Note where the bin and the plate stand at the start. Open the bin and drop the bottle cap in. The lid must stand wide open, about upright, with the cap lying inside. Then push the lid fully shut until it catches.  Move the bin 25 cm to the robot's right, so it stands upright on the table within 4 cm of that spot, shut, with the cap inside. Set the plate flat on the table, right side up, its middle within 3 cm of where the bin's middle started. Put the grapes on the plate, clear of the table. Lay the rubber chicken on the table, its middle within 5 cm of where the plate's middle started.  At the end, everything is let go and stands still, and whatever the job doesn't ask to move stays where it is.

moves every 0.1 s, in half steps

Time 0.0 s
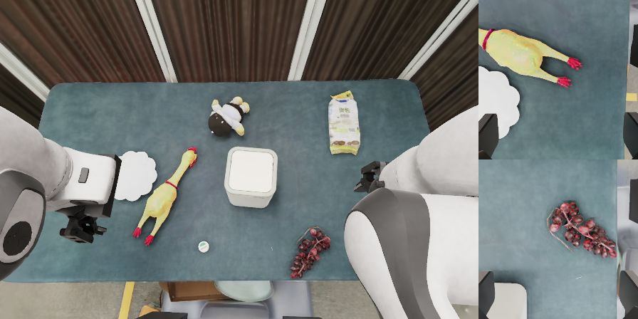C567 R558636278498600500494500400085e553553159 L433635282500600500497500400085e429553163

R482508510500500500460
R466514519500500500460
R441526533500500500460
R419536544498500500460
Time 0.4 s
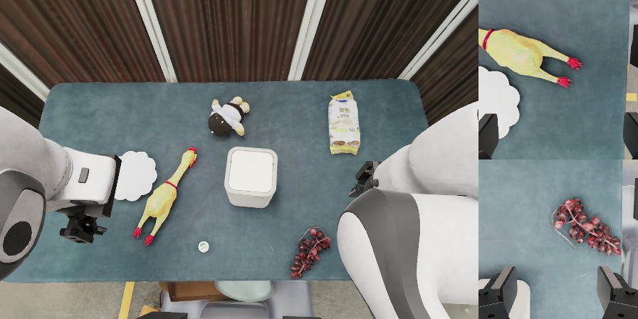C567 R555636280498600501494501400050e553552160 L433635282500600500497500400085e429553163

R415542546496502500460
R413548550496502500460
R411546554496502500469
R409544556496502500483
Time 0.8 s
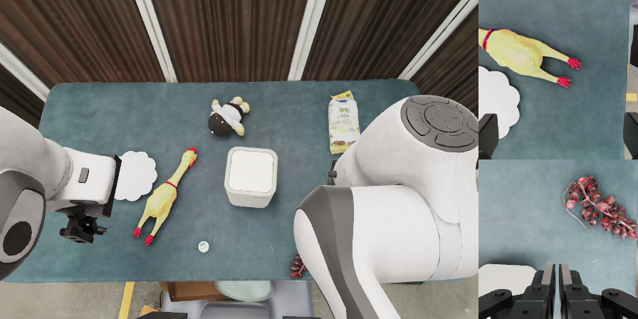C567 R544641285500600502495502400003e553549168 L433635282500600500497500400085e429553163

R429534543494502502495
R427534546494502502500
R425536548496502502500
R413540552
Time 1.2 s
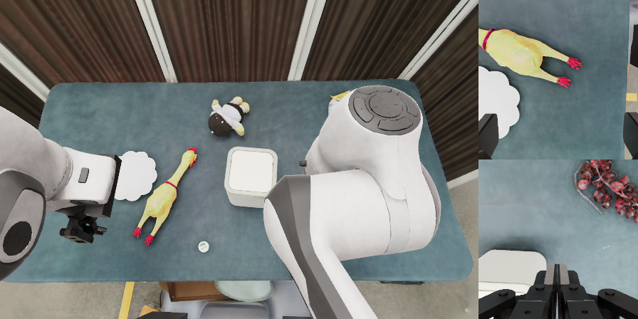C567 R535645291500600502496502400001e552546177 L433635282500600500497500400085e429553163

R427534542
R423538542494502502499
R421538546496504502499
R413542550496504502499
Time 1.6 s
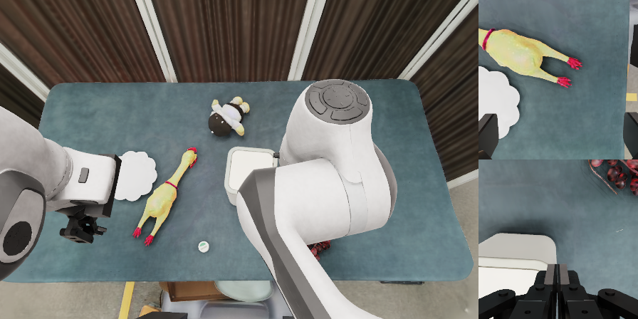C567 R526649296501600502496502400001e551545186 L433635282500600500497500400085e429553163

R427536542
R431536537
R439534535
R443530535
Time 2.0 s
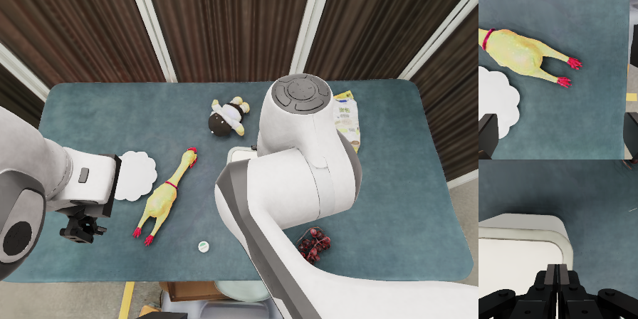C567 R517653301500600501495501400001e550544194 L433635282500600500497500400085e429553163

R447528531
R455526529
R466522521
R472520519
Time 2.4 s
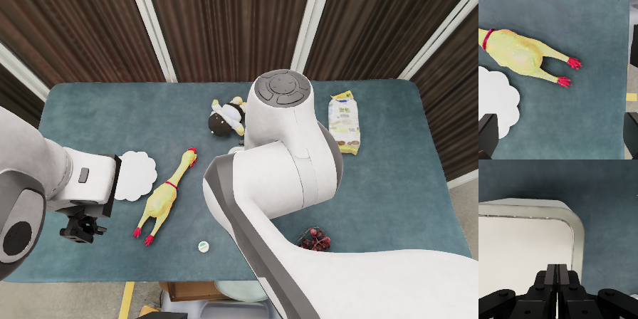C567 R512655304499600500495500400001e549544200 L433635282500600500497500400085e429553163

R476518518
R476518518
R476518518
R474520519
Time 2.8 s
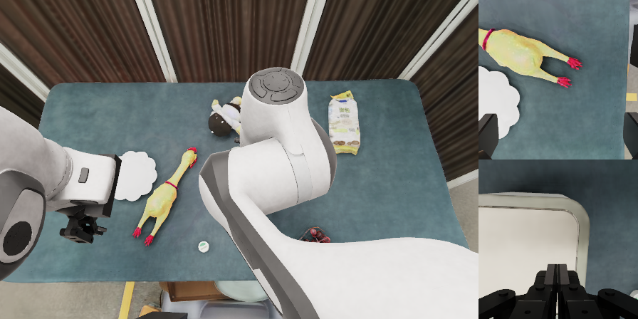C567 R510655305498600500495500400001e548544202 L433635282500600500497500400085e429553163

R476520518
R480518514
R484516512
R490514510
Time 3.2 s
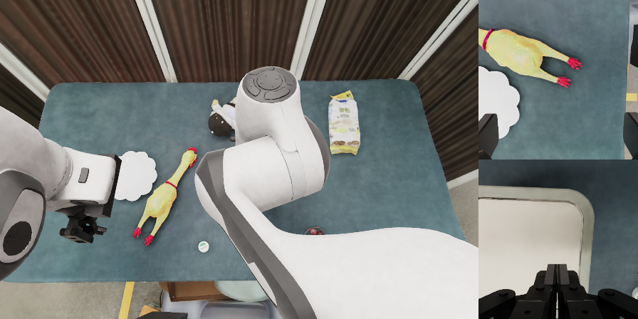C567 R508656306498600500495500400001e548545204 L433635282500600500497500400085e429553163

R492514510
R492512508
R492512508
R492512506
